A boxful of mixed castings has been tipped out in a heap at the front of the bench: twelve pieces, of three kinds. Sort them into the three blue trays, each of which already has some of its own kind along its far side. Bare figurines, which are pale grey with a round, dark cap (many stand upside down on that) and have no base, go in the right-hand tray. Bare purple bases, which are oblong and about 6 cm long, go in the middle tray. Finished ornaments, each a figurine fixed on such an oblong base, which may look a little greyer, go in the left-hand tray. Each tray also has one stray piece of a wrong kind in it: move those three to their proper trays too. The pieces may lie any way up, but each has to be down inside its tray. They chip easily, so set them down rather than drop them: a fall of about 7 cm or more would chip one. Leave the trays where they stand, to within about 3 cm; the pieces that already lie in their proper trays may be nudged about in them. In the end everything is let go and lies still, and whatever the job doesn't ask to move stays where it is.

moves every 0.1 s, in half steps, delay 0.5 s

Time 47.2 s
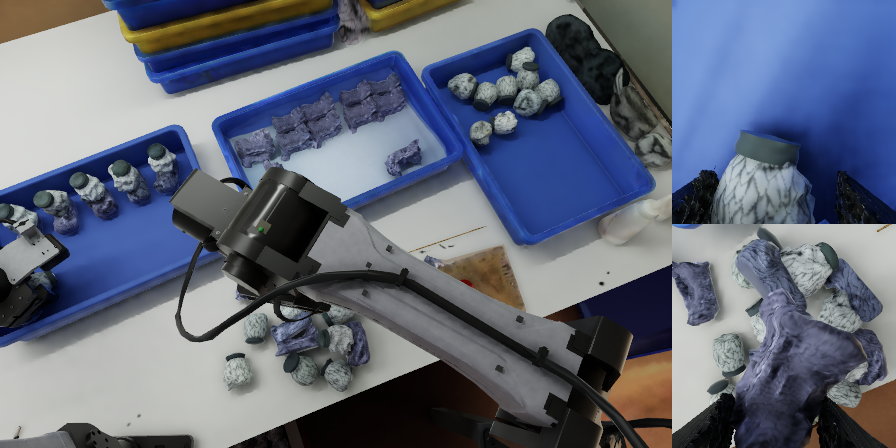C569 R488639285498600503599502485043 L379673288501599516576510436058

R521498580514480504500 L500482498500496500500
R518500583516478504500 L501466496498494500500
R519502596517476506500 L501450496498490500500
R512502585516480504500 L499450496498492500500
R514504589516480504500 L498430498498488502500
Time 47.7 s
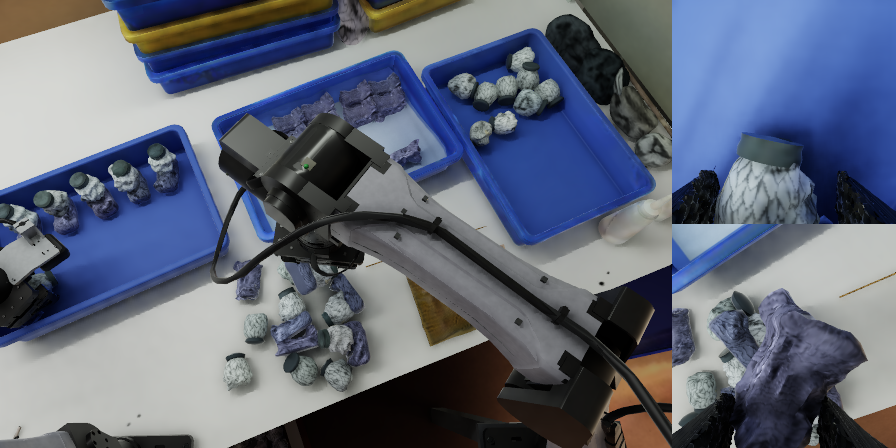C569 R496639297500600506600501494043 L379673288501599516576509436058

R511506592516476504500 L503418492496486501500
R516516601516476502500 L505402491494482501500
R512522589512480502500 L504418488494484501500
R513524591512480502500 L527436484492484499535
R511520594514476502500 L551452479488482498535
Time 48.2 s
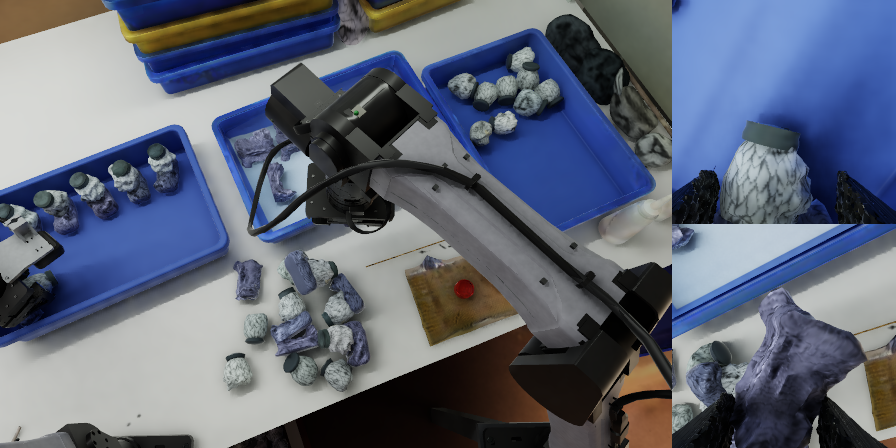C569 R503638309498599511600502502043 L379668287501599516579509440058

R515520605516476502500 L570450480488480500519
R510520588514480502500 L551456483490482503500
R507520578512482504500 L551468481490476503500
R502520569510482503500 L557480482490474503500
R502518575512482504500 L571484486489472505500
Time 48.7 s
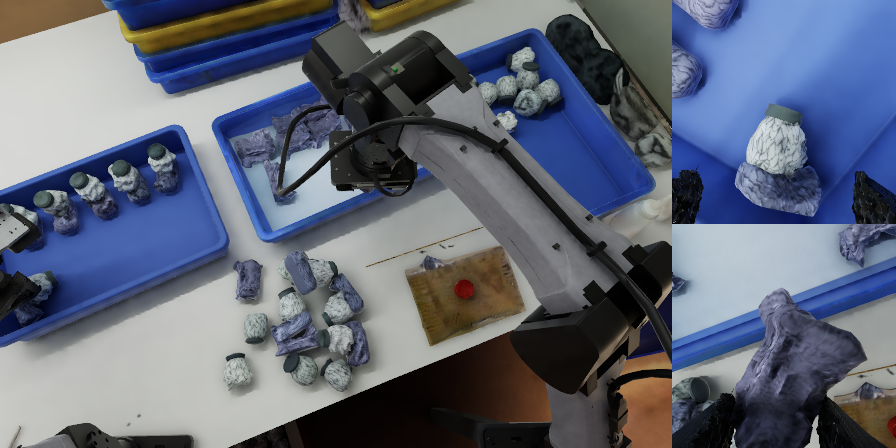C569 R509638322496599515599502512043 L383656288501599516584508447092

R498518560508486503500 L551488483489478505500
R496522542504488503500 L549494479489474505500
R491520523502490502500 L551496479489470505500
R486520514500492502500 L569494482489470507500
R488520514500494502500 L549492483491476507500
